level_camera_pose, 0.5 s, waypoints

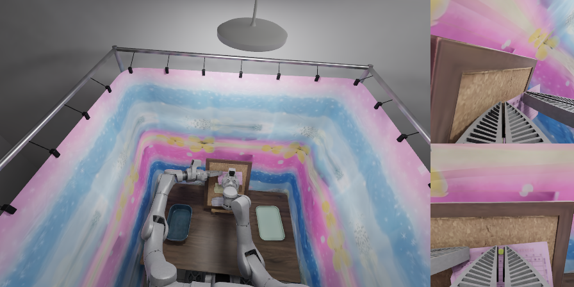R 135 1092 715, 11 58 80, 99 -1 -13, 8. L 69 1113 736, 90 31 30, 43 -59 -68, 1. Camera 1460, 2 75 67, 100 -3 0
R534773429511558580599499487008 L517778434590531530543441432001

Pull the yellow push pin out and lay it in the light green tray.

R534773427512556582599498487006 L517778434590531530543441432000
